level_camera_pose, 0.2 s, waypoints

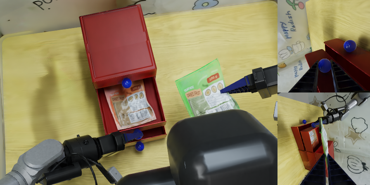R 223 963 266, -89 41 -21, -42 -91 1, 7. L -2 1148 178, 85 46 26, -45 89 -10, 29. Camera 1266, 0 96 27, 100 0 0
R556741317411541479458409501007 L500787295585546526455589490029

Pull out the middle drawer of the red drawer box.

R556741317411541479458409501000 L501787289585547525455588490000
